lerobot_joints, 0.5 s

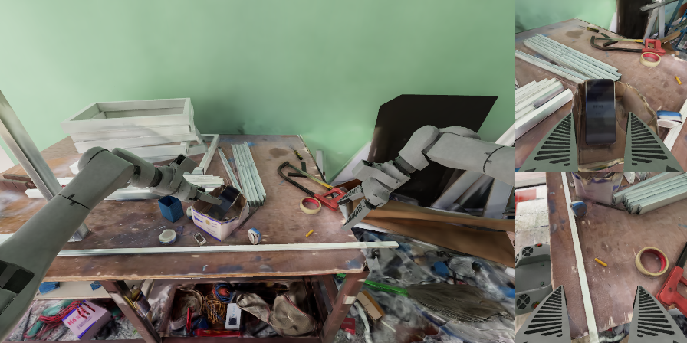R joints 21 -62 -79 -73 26 -16 71, 588 -281 129, 10 46 -88, 98 -21 0, 119. L joints 24 43 15 -101 -18 61 -44, 659 201 148, 53 -47 -71, -66 -75 0, 89. Base. Camera 49 24 655, 84 0 -54, 1 -100 1
{"right_j1.pos": 21.1, "right_j2.pos": -61.7, "right_j3.pos": -78.8, "right_j4.pos": -73.3, "right_j5.pos": 25.6, "right_j6.pos": -16.4, "right_j7.pos": 71.5, "right_grip.pos": 99, "left_j1.pos": 24.3, "left_j2.pos": 43.1, "left_j3.pos": 15.4, "left_j4.pos": -100.9, "left_j5.pos": -17.6, "left_j6.pos": 61.0, "left_j7.pos": -44.3, "left_grip.pos": 74, "forward.pos": 0.0, "left.pos": 0.0, "turn_left.pos": 0.0}

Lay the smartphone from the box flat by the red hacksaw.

{"right_j1.pos": 21.1, "right_j2.pos": -61.7, "right_j3.pos": -78.8, "right_j4.pos": -73.3, "right_j5.pos": 25.6, "right_j6.pos": -16.4, "right_j7.pos": 71.5, "right_grip.pos": 99, "left_j1.pos": 24.2, "left_j2.pos": 40.8, "left_j3.pos": 17.7, "left_j4.pos": -97.0, "left_j5.pos": -16.3, "left_j6.pos": 57.6, "left_j7.pos": -42.9, "left_grip.pos": 76, "forward.pos": 0.0, "left.pos": 0.0, "turn_left.pos": 0.0}
